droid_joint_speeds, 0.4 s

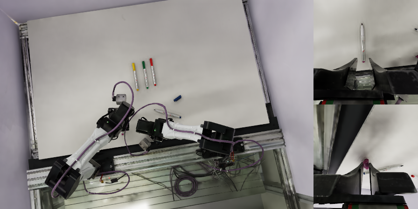R joints 68 103 60 -49 1 -58, 134 -65 16, 1 -4 -100, 81 59 -2, 13. L joints -45 78 46 -41 -12 -35, 183 140 62, 34 -6 -94, -14 -99 2, 35. Camera 15 5 1390, 17 -3 -99, -16 -99 0

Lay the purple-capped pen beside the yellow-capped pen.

[-0.11, -0.36, -0.17, -0.18, 0.01, -0.11, 1.00, 0.00, 0.00, 0.01, 0.00, 0.00, 0.01, 0.57]
